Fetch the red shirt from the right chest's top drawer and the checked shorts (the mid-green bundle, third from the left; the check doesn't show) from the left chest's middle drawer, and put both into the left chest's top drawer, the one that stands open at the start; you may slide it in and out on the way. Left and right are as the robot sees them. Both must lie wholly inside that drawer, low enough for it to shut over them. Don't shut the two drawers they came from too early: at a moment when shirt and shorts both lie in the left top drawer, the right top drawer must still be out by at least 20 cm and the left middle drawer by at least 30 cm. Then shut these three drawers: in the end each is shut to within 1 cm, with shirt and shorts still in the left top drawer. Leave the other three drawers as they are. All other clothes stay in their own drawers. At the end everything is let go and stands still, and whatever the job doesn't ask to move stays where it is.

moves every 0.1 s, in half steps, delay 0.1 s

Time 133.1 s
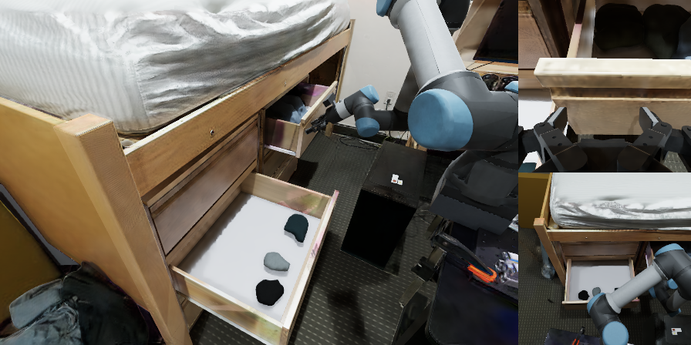C537 R555633515433566534544499590085

R468506511503500508500
R468506511503500508500
R475506508502500506500
R475506508502500506500
R473506509503500508500
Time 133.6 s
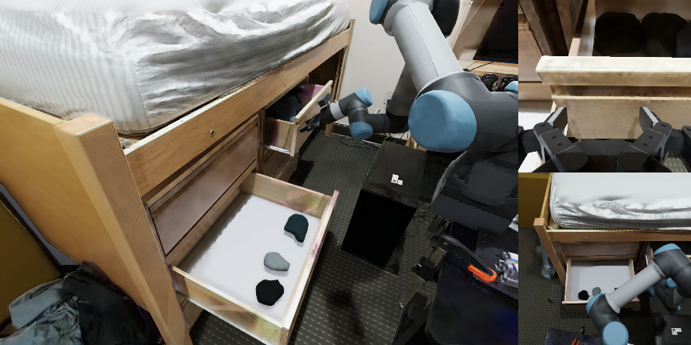C537 R549633517430562535545499589085

R468506511503500509500
R468506511503500508500
R468506511503498508500
R468506511503498508500
R468506511503500508500
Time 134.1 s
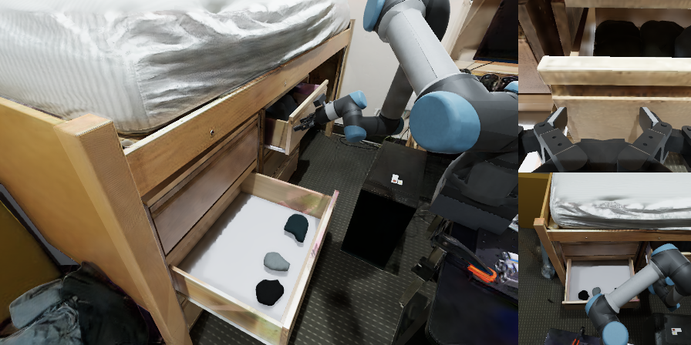C537 R543633521427557537545499590085

R477506506
R477508506502500506500
R475508506503498508500
R468508511503498509500
R468506511503500508500
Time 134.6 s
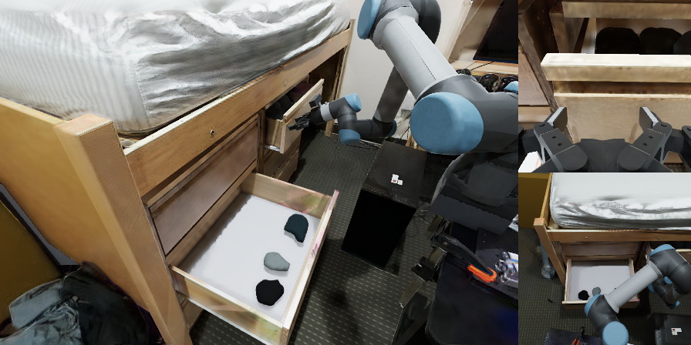C537 R537633524423552538544499590085

R468506511503500508500
R468506511503500508500
R470508510503500508500
R477508506
R477508506
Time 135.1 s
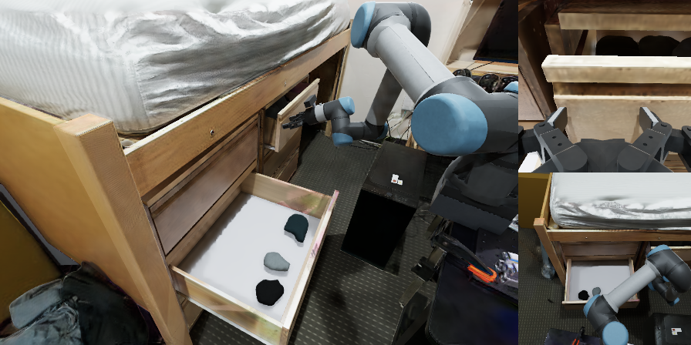C537 R530633527421546540545499589085

R475508508499500503500
R470508512
R470510510499500503500
R468508511501498502500
R470510510
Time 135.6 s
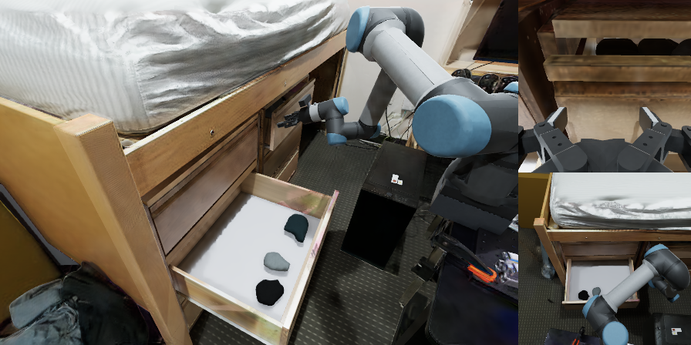C537 R524633530420545540545500589085

R470508510
R479510505499500503500
R479510505
R480510504
R477508506
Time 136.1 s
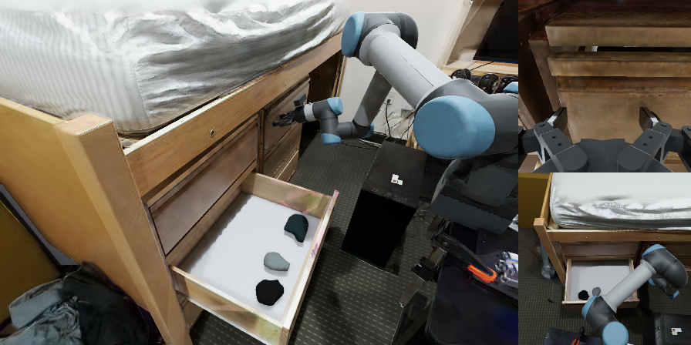C537 R519633532419543540544500590085

R480510504
R484510503
R488510502
R511494484
R532478468
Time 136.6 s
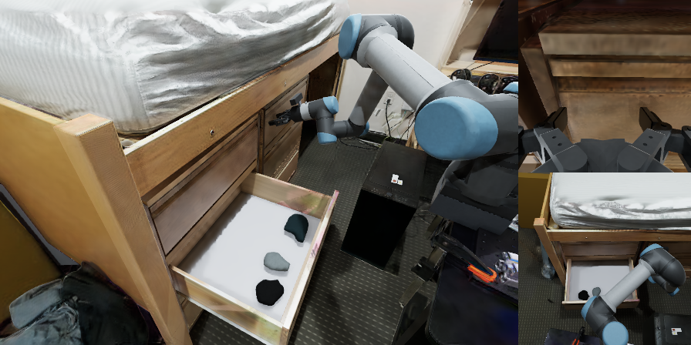C537 R516633534419543540544500590085

R549464456
R550458460
R534472476
R514486491
hold
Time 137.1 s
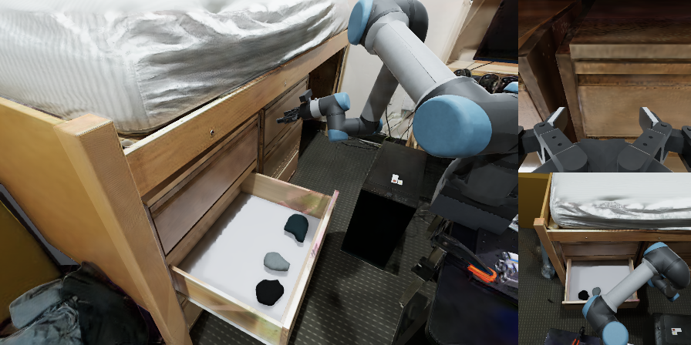C537 R524626526419544540544501590085

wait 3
R506512494499502496500
R524546477494508487500
R552592449487514473500
R581632414478516459500
R609660373471516444500
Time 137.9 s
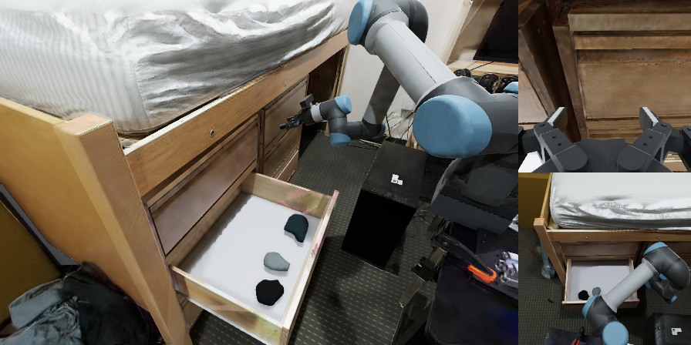C537 R530636521427554541549500587085

R634666333464512436500
R655656296461508429500
R666632267458500425500
R610576343471498451500
R608552339470492455500
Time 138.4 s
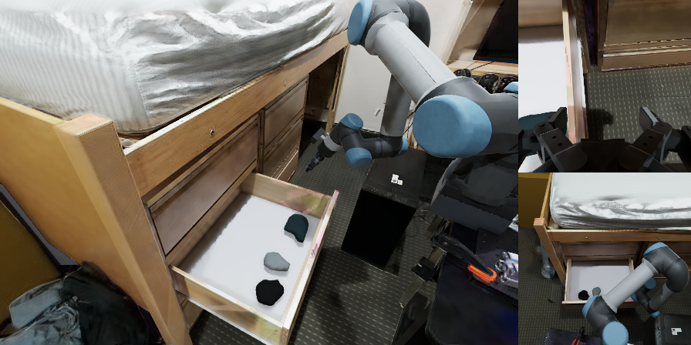C537 R561668481467591525554496584085

R612534330468490456500
R641526286462484443500
R610506332468486456500
R571498390478490473500
R532498449490496489500
